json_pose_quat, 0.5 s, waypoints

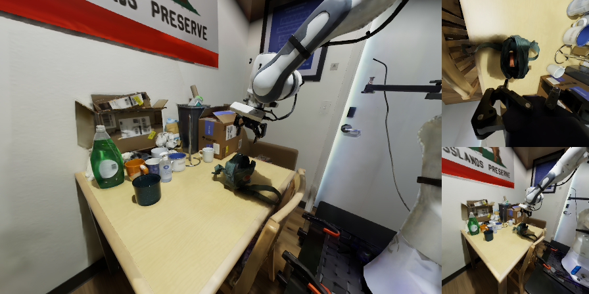R 530 -174 240, 24 -16 -96, 97 10 22, 84. Camera 190 409 422, 61 -72 -33, -75 -66 5
{"arm": {"position": [0.530, -0.174, 0.240], "rotation": [0.141, 0.669, 0.730, 0.022], "gripper": 0.084}}

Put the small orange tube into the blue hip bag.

{"arm": {"position": [0.529, -0.174, 0.241]}}
